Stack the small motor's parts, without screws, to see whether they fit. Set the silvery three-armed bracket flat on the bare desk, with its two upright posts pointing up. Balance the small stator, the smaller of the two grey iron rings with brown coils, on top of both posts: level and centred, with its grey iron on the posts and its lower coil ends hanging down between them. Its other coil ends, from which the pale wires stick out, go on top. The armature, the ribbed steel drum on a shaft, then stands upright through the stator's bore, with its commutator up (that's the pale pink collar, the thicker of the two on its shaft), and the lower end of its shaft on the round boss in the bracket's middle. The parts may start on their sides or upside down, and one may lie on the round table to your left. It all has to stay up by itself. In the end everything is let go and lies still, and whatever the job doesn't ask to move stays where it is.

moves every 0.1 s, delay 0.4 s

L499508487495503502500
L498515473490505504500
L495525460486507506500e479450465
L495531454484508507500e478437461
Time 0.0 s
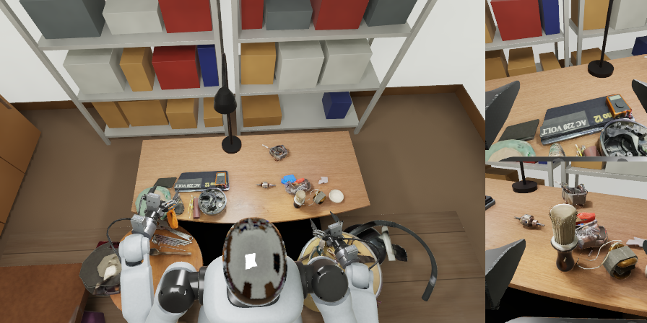C560 R588804354469528591594497533099e591756202 L422769372521527594598499478099e418781218

L493541450482508508500
L493543451482507508500
L492547453483505508500e493447478
L492549455484504507500e492446482
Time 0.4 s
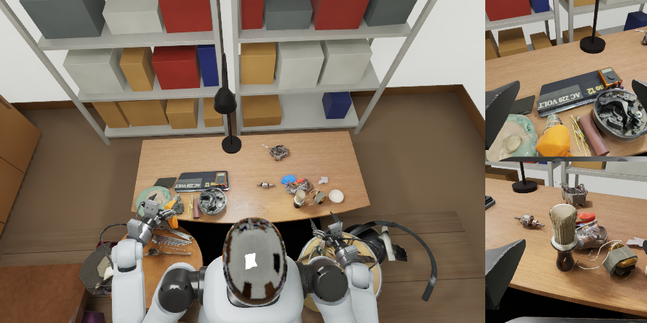C560 R588804354469528591594497533099e591756202 L421776361527542587596501470099e414769210

L492553457484504507500
L492553459485503506500
L495555461486502505500
L495556463487501505500e488474502
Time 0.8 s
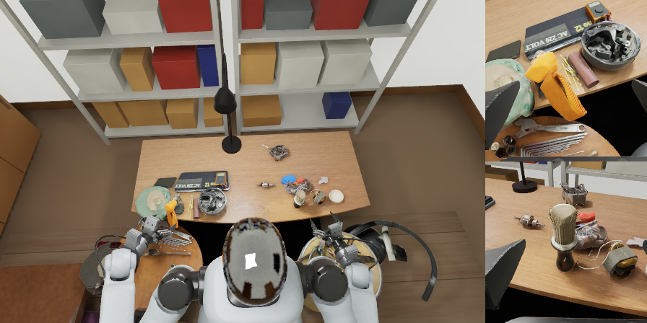C560 R588804354469528591594497533099e591756202 L419794341528564572592503461099e411748199

L496557465488501505500e484477506
L495558464488501505500
L495559465488500504500
L495559467489499504500
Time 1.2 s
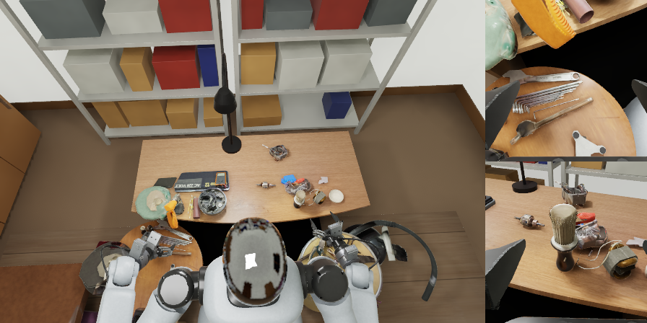C560 R588804354469528591594497533099e591756202 L416815326524579556590503457099e409736197

L495560468489499504500
L495560469489499504500e480510520
L495558472490498504500e480513521
L495556472490498503500
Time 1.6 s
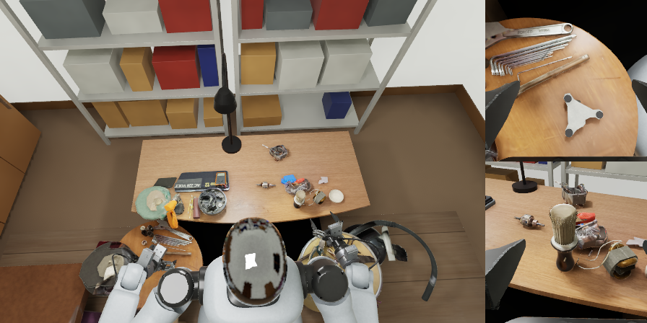C560 R588804354469528591594497533099e591756202 L414838312519589542590502456099e402732200

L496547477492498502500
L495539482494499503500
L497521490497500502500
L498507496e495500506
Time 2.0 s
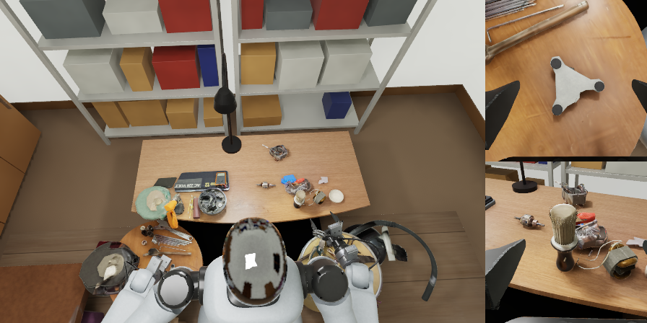C560 R588804354469528591594497533099e591756202 L413862301513595530591501458099e396736207

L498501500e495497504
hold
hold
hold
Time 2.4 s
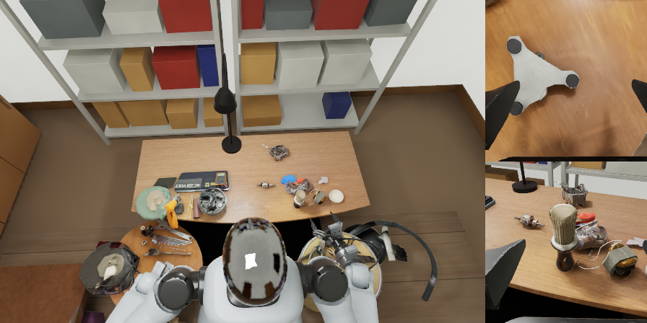C560 R588804354469528591594497533099e591756202 L412874295510597523591500459099e394742210

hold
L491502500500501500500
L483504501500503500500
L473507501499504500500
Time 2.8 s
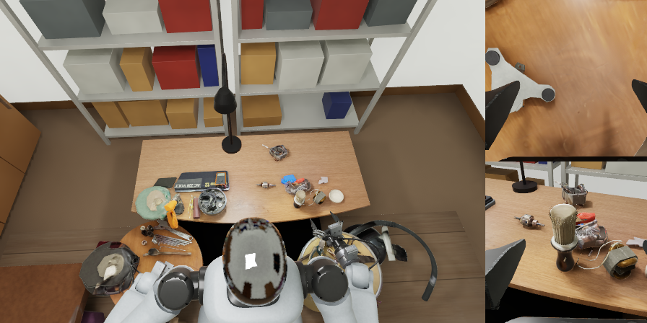C560 R588804354469528591594497533099e591756202 L412874295510597523591500458099e393741211

L468508501499504501500
L469511503499504501500e485496518
L474513504500504501500e486500519
L483516503
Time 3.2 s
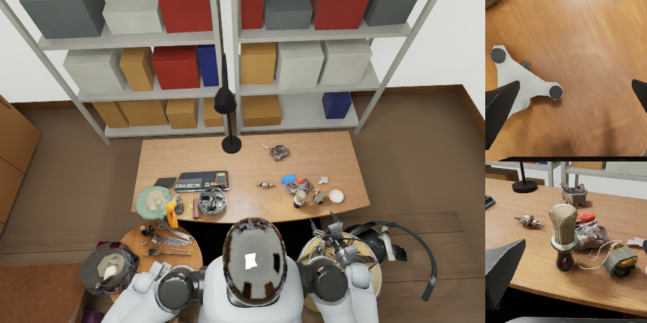C560 R588804354469528591594497533099e591756202 L408875295512597523590500456099e391741213

L491518501
L497516503
L499513504
L501509502
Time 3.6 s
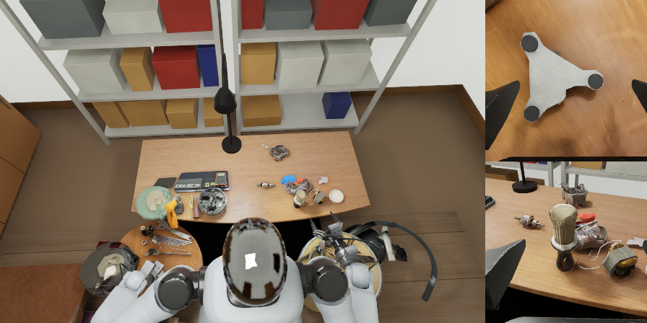C560 R588804354469528591594497533099e591756202 L398879296512597522587501451099e386740219

L501507501
L501503501500501500460
L500501501500501500460
L501500501500500500460
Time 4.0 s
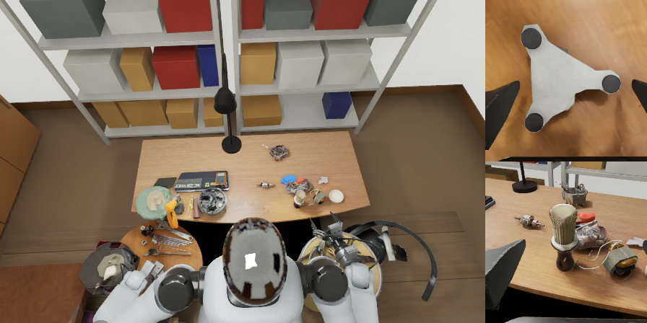C560 R588804354469528591594497533099e591756202 L396885297512597522587501451099e386744222

L501500501500500499460
L501500501500500499460
L500500501500500500460
hold
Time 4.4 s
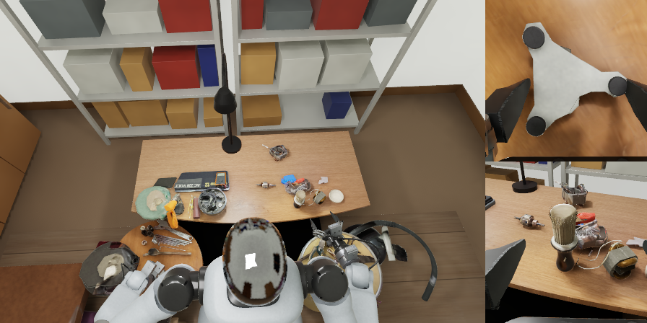C560 R588804354469528591594497533099e591756202 L396887297512597522587501450083e386746222

hold
hold
hold
R492499502496499505500 L501493500
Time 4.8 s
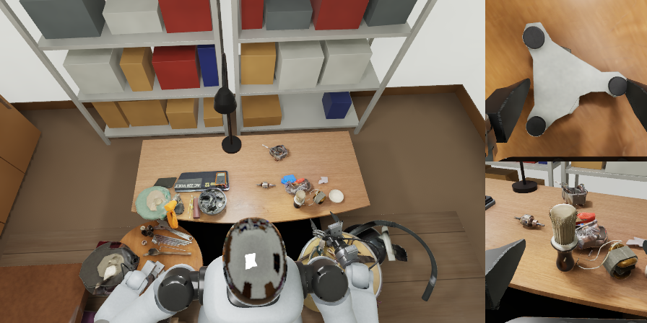C560 R588804354469528591594497533099e591756202 L396887297512597522587500450083e386745222

R483498505492498509500 L501486500
R472493508488497513500 L509477505502500498490
R467492510486496516500e525503513 L517472510503500497490
R463490511485495518500e527508519 L532468515506501494490
R462491511484495519500 L542465520508501492490
R462490512484496519494 L551464522509501490490
R462491512484496518494e531513531 L555463525510501489490
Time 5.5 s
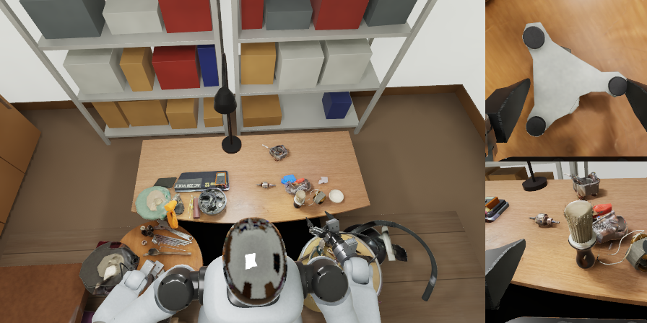C560 R581804355463535586593517534099e595757204 L398881298513597522587500451083e386742220

R462490512484496518494e534511535 L557463525511501489490
R462493510484495518500 L556462525511501489490
R463493511484495519500 L554462526511501488490
R465496510483495518500e549487547 L553461528512501488490
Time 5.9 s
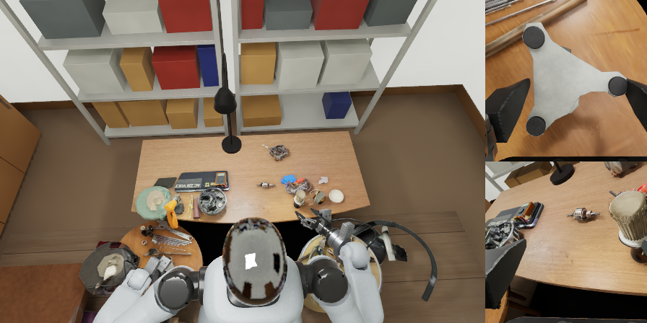C560 R566801359448542574582550529096e605762214 L414868305523592532586496450083e389738215

R466497509483495518500e542489548 L554462527512501487490
R466497509483496518500 L555461527513501486490
R466497510482496518500 L552461528513502486490
R465496510483496518500e525493551 L552461528513502486490
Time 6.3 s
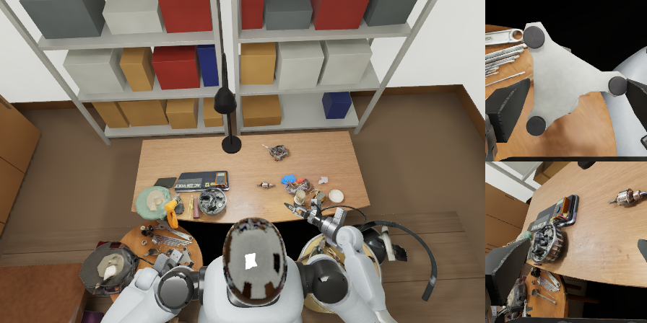C560 R551797364432541561562576518092e619764229 L435854315537581545585490448083e393739211

R467496510484496517500e524488551 L550461530513502485490e512527500
R470499508484496515500 L550461530513502485490e514532502
R474499508486497514500 L547461534514502485490
R476498507488497513500e503503532 L547460534514502484490
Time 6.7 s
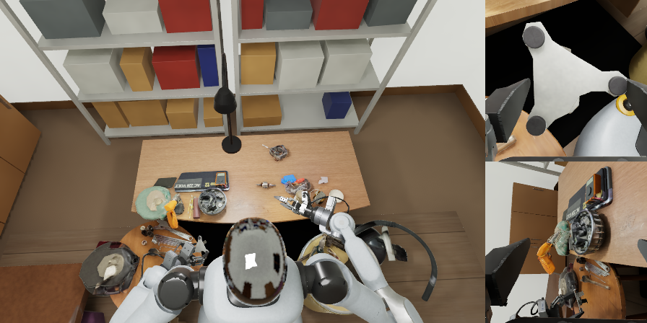C560 R537794368418533547537593499092e630764247 L456839326551564557582484445083e396744209

R481499506491498510500e506496529 L544462536514502484490
R487501505493498506500 L542463536513503484490
R493501502496499503500 L539463538512503485490
R497501501e507489511 L538464540512502486490
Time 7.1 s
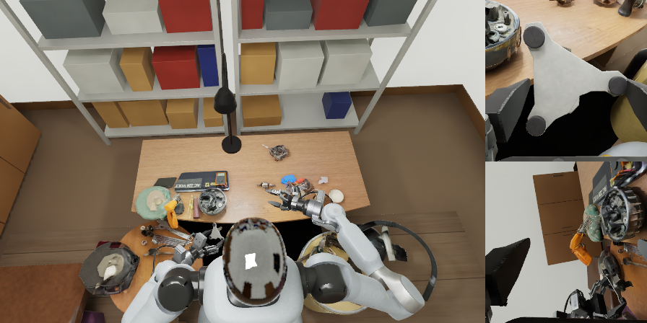C560 R525791371410522537516597480092e635763263 L476824338564540566576478439083e401757211

Re510484511 L536466539511502486490
R501502499 L533469537510503487490
R500502499 L527474533508502490490
L523477529506501492490
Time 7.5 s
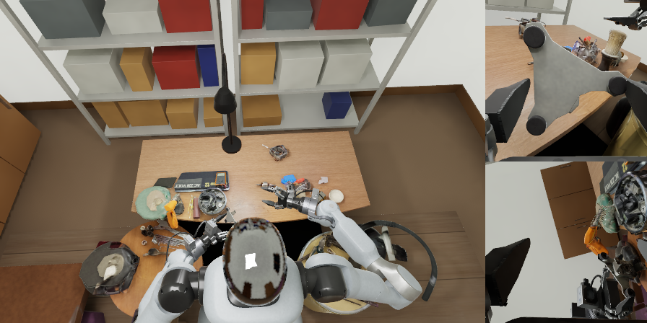C560 R520791372407517534508596473092e636763270 L492809353572513568569474432083e409775220

Re508486510 L518482522505501493490
Re509483512 L514485517504501495490
R501502499 L507493509502501497490
L502497503
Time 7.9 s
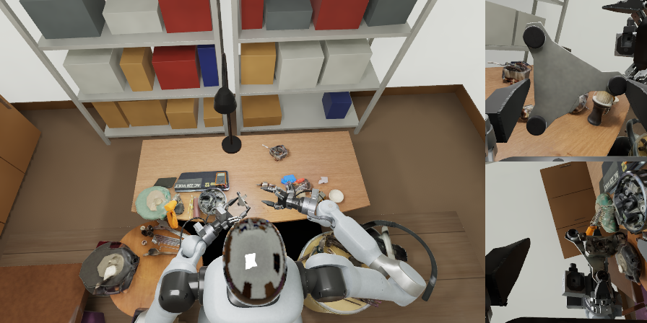C560 R520791372407518533509596473092e638759273 L505797368574493567563472427083e418790233

hold
hold
L500498500
L500498500
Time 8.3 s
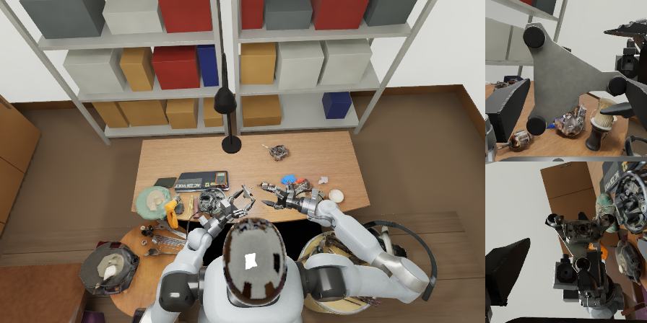C560 R520791372407518533509596473092e640756275 L510792373574486565560471425083e423795240

hold
hold
hold
hold
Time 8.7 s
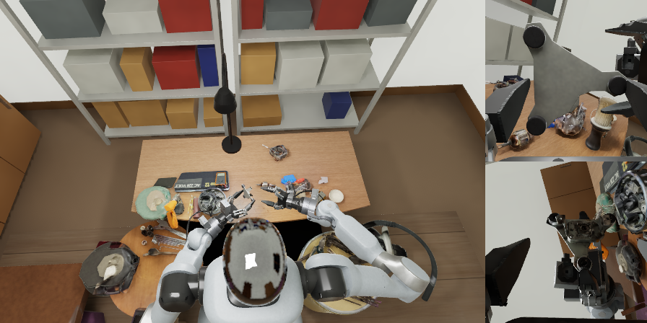C560 R520791372407518533508596473092e640756275 L510792373575486565560471425083e423795240

R496501503
R491503505500501499500
R485504507
R481504506500501500500e493512510
R481503507e493511512
R481504507500501499500
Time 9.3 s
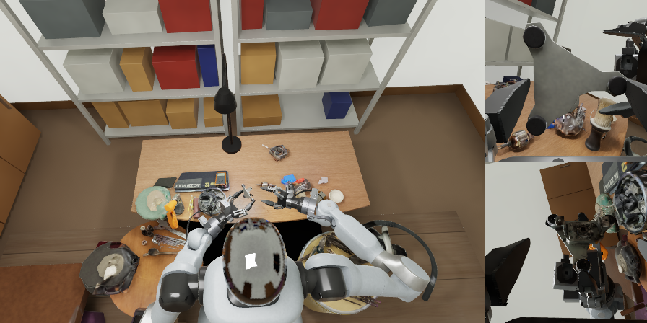C560 R519792373408518534509596473092e640756276 L510792373575485565560471425083e423795240

R483504506
R485502504
R489501503
R492501503
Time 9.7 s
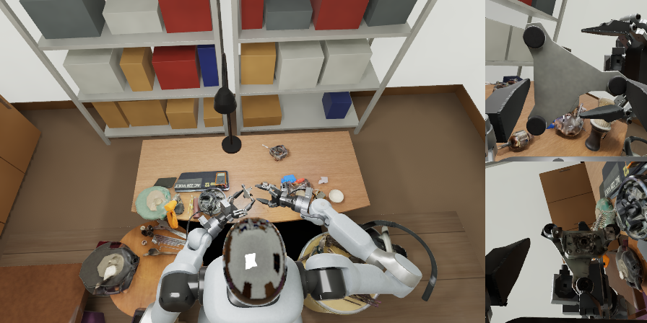C560 R513793376409519536510596472092e637761279 L510792373575485565560471425083e423795240

R496501502500500500460e500500506
R498501500500500500460e501498505
R500501500500500500460
R500500500500500500460
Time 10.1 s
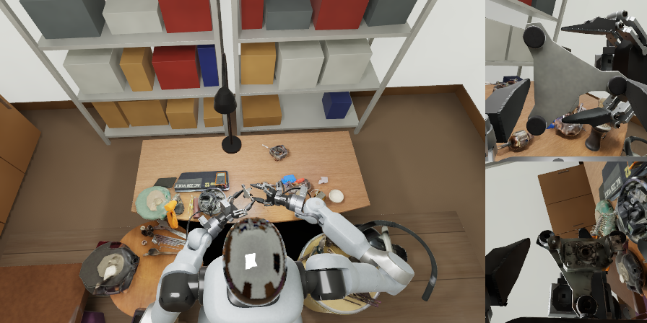C560 R508794378409520536510596472092e634765281 L510792373575485565560471425083e423795240

R500500500500500500460
R500500500500500500460
R500500500500500500460
hold
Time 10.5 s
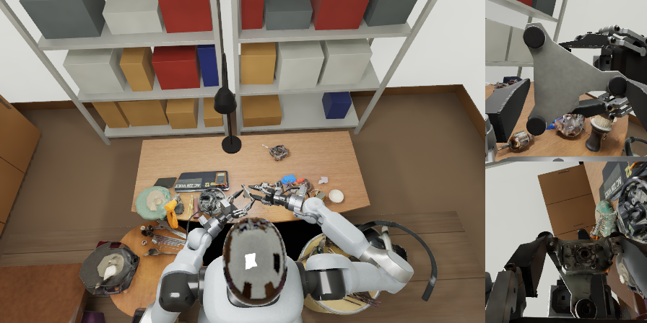C560 R507794378409520536510596472062e634765282 L510792373574485565560471425083e423795240

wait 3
L500501499500500500516
L500500499500500500516
L500500499500500500515
L500500500500500500506
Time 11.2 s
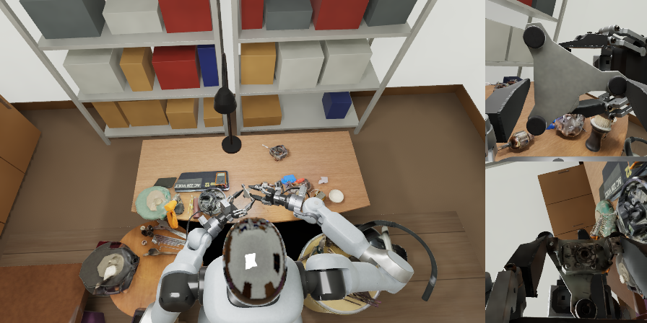C560 R507794378409520536510596472062e634765282 L510792373574485565560471425083e423795240

hold
hold
hold
L494501495
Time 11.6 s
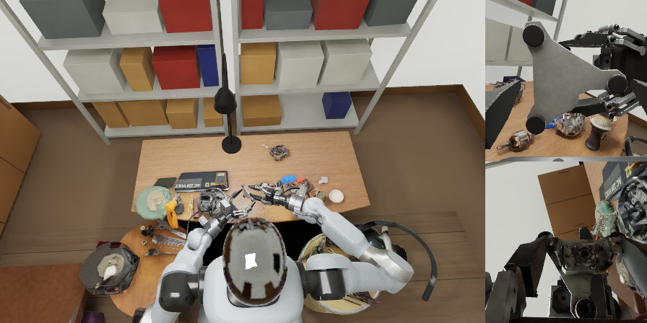C560 R507794378409520536510596472062e634765282 L510792373575485565560471425098e422795240

L488502490
L481503485
L478504482500500501500
R499506501504499496490 L476508481499499505500
R500511502508498492490e502496508 L476510482499498508500
R499516503512497489490e502496510 L476514486500497514500
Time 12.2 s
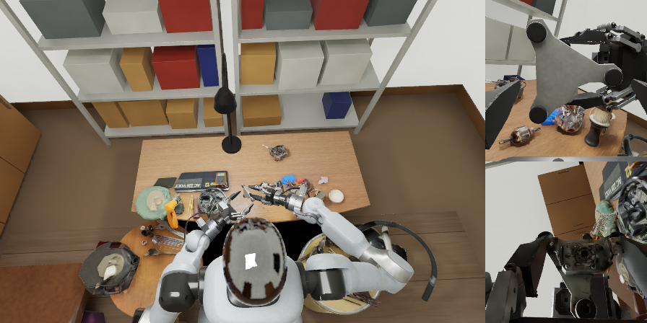C560 R507794378409520536510596472062e634765283 L507793370575485565560471425098e420793237

R500520503515496486490 L477518488500496518500
R500523504516496484490 L478519490499496519500
R499522504517496484490 L480519490498496520500
R497521504517496484490 L482515493499496517500
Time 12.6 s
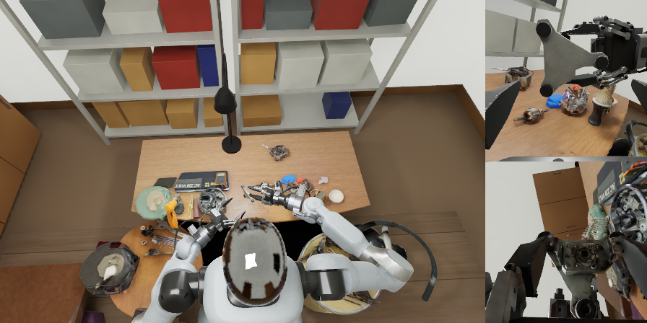C560 R507797379410524536518596481062e635764284 L497798363575493566563476426098e414785229

R496521503517496484490 L487510494500497513500
R496521503517495484490 L493506497500498507500
R496521502517495484490 L498500499
R496521503517496484490
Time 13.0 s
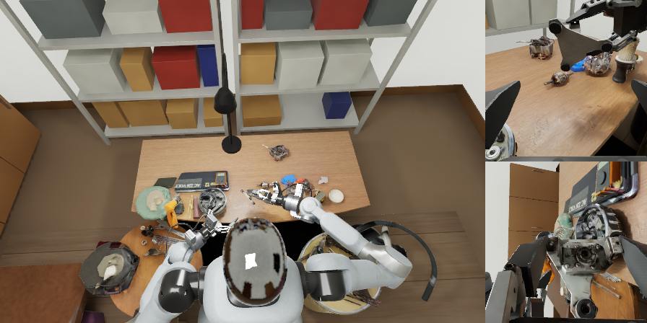C560 R509807381415536539541591506062e634764287 L488806359570515570572493431098e407777223

R496522502517496484490
R495522501517495484490
R496522502516495484490
R496522503516496484490
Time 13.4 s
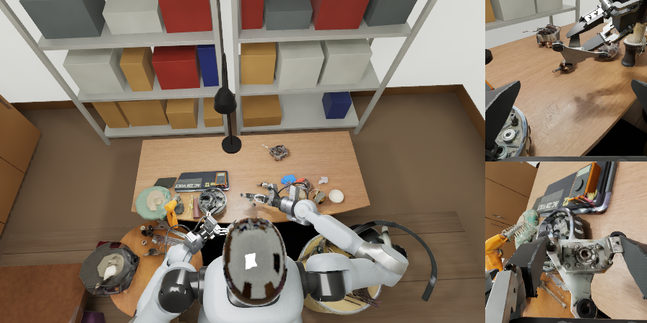C560 R509817383423546544561573530062e633766289 L486809358567521572573500432098e406774221

R497522504517496484490
R496522502516496485490
R497521502515497485490
R497519501513497487490
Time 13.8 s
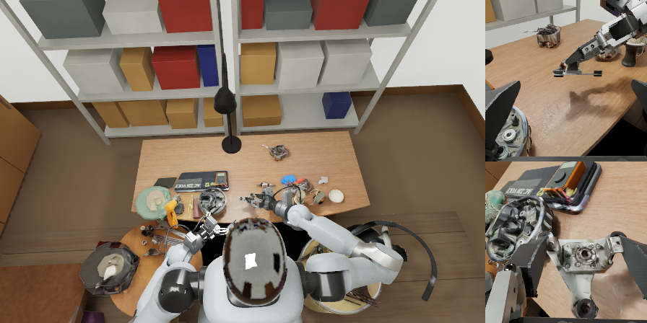C560 R509826384432551552573546550062e630768291 L486808358566521572573500432098e406774221

R496516501511497489490
R498513502509498491490
R497510501507498493490e492509499
R497505500504499497490e495506497
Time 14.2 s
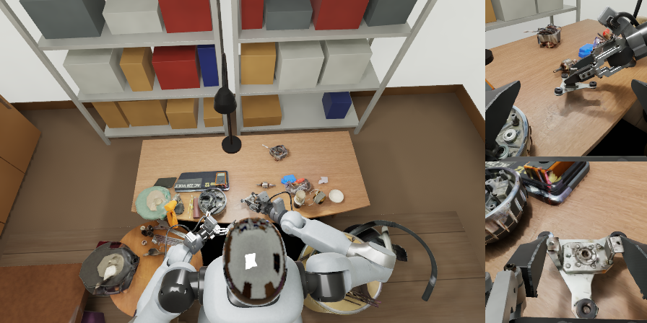C560 R509834386441552561578515561062e627772292 L486808358566521572574500432098e406774221

R498503499
R499499501
R498499501
R498499501
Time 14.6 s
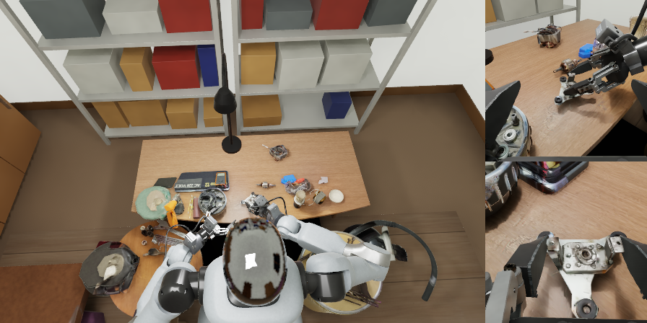C560 R508839387445552566576498565062e625774293 L486808358566521572574500432098e406774221

R498499500
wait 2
R499501500
R500504500499499501490
R501507500
R502509501
R501506501
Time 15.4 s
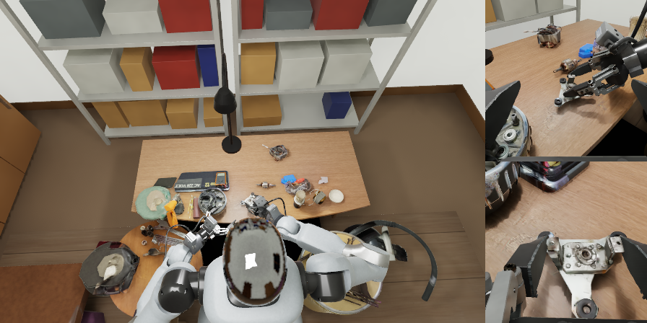C560 R508840387445551566576498565062e624775293 L486808358566521572574500432098e406774221

R500506499
R499506499499499501490
R500506498
R500505499
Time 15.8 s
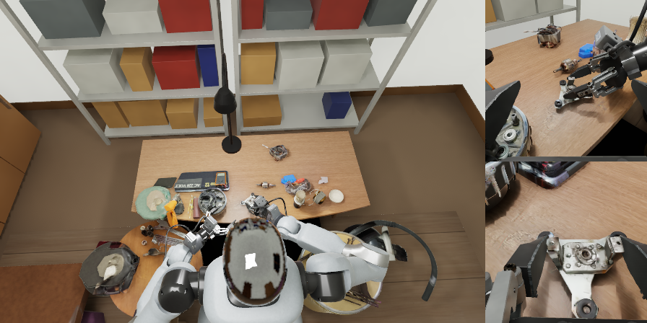C560 R508842387445551566576499565062e624775293 L486808358566521572574500432098e406774221

R500503499
R499502498
R499501498
R499501498
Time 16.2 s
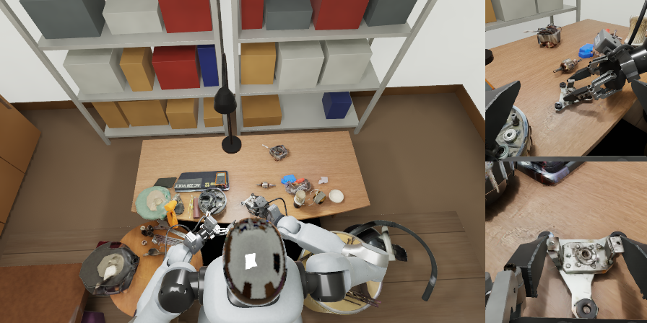C560 R508843387444551565576500565062e624775293 L486808358566521572574500432098e406774221

R499501498
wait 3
R500500500500500500527
R500500500500500500527
R500500500500500500524
R500501500500500500509
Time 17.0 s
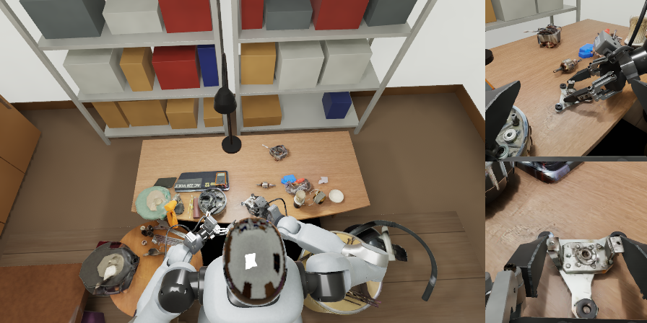C560 R508844387444551565576500565062e624776293 L486808358566521572574500432098e406774221

hold
hold
hold
hold
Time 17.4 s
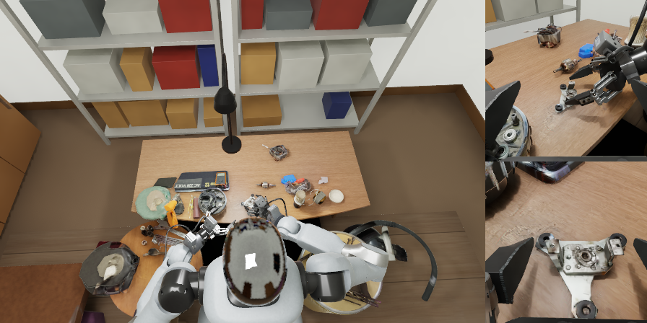C560 R508844387444551565576500565087e624776293 L486808358566521572574500432098e406774221

R499493502
R497486505499498499500
R494478518497495498500
R494474531497492497500
R501472547495489494500
R507474554492487492500
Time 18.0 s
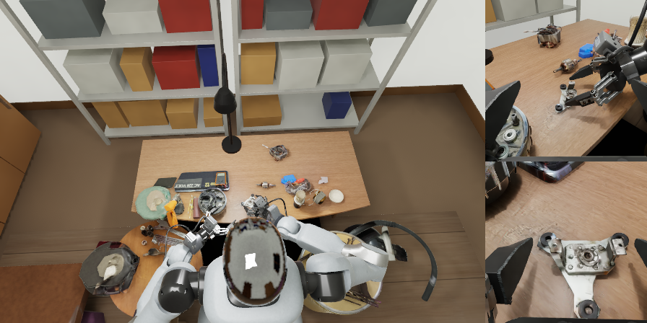C560 R507843386443552564575501566088e624775294 L486808358566521572574500432098e406774221

R525471557492489491500
R539473552491490490500
R554478541491493488500
R565481536492495488500
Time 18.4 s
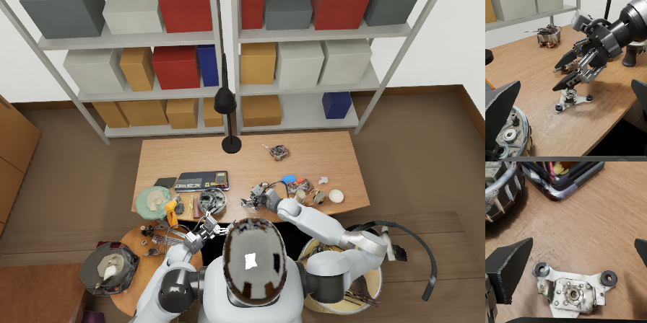C560 R505836396438561549564503577088e623771305 L486808358566521572574500432098e406774221

R569485525491497488500
R571487520491498488500e511450519
R572488513491499488500
R574490509491500488500
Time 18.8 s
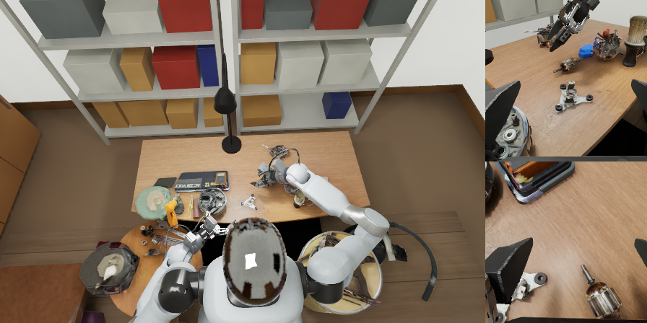C560 R518826412441575530552507585088e622757322 L486808358566521572574500432098e406774221

R574494502490502487500
R574497498490503487500
R573500491489503487500
R572503487488504487500
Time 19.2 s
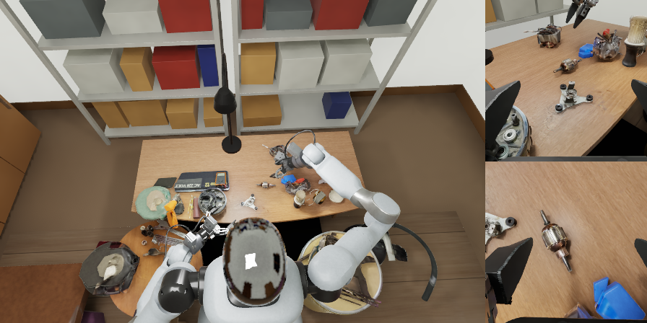C560 R543821418452586516549511587088e626739329 L486808358566521572574500432098e406774221

R568506481487506487500
R562510477486506487500
R554514471486506487500
R547516469486507487500
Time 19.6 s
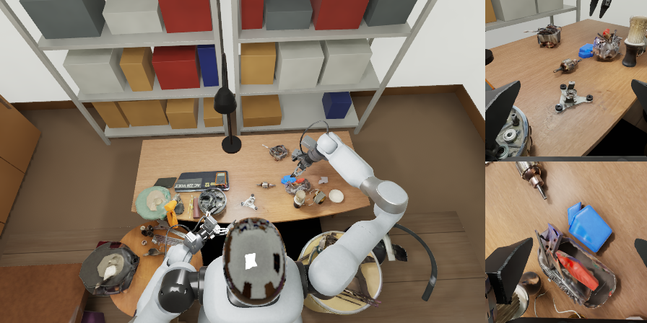C560 R570820415467594503552515584088e627722333 L486808358566521572574500432098e406774221

R538517470488506488500
R531517472489505490500
R523514476492504493500
R516511481494504494500
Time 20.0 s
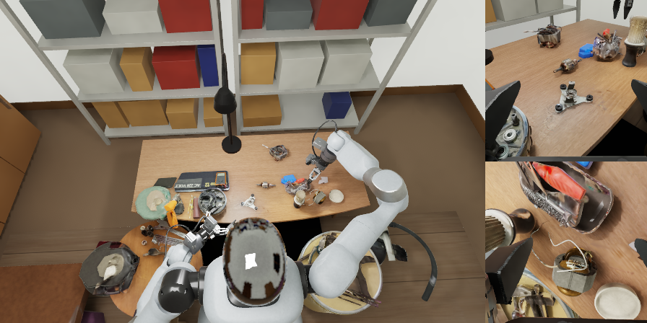C560 R591825404482597486562522575088e622710337 L486808358566521572574500432098e406774221

R508505491497502496500e488493508
R504501497
hold
hold
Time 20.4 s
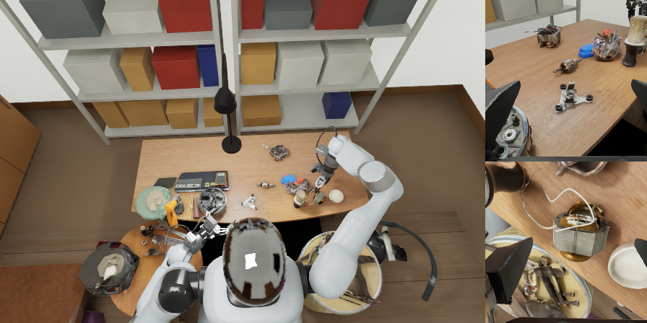C560 R601831394492596473570525567088e615704342 L486808358566521572574500432098e406774221

hold
hold
hold
hold
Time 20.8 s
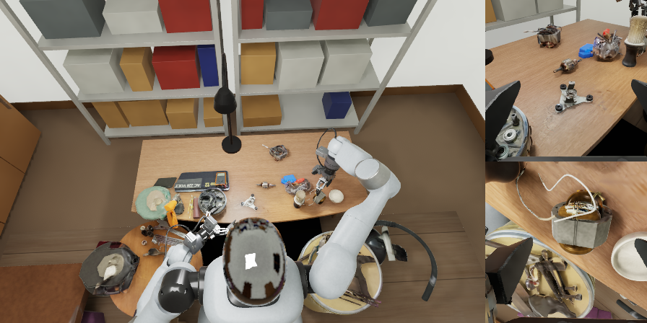C560 R603832392494596472571524566088e613702344 L486808358566521572574500432098e406774221

hold
R499506498
R499511497499501500500
R498517494
R498520494498501500500e486507511
R497521494e483505512
R503521493
R504518493
R500516494
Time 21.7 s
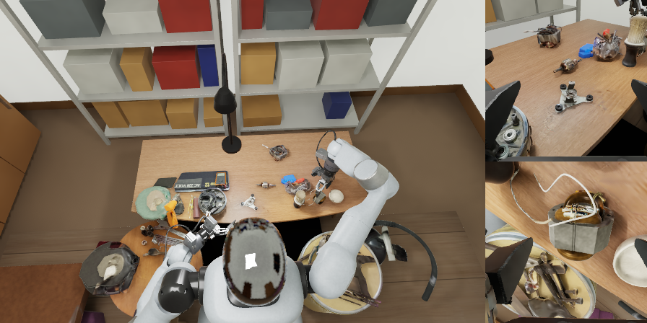C560 R602836391493595471572525565088e612705345 L486808358566521572574500432098e406774221

R498511497e487501508
R498507498e484498510
R504503499500499499460
R504501499500500499460
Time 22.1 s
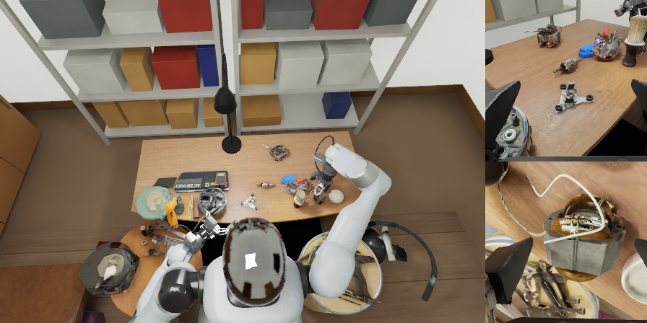C560 R602844389494595470572525565088e608707348 L486808358566521572574500432098e406774221

R501500500500500500460
R500500500499500500460
R500500500499500500460
R501500500500500500460
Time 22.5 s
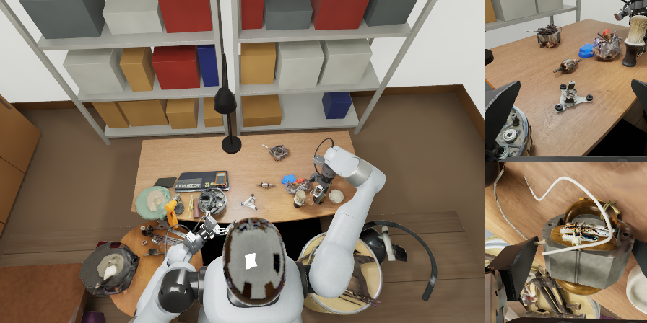C560 R602846388493595470572525565074e604707350 L486808358566521572574500432098e406774221

hold
hold
hold
hold
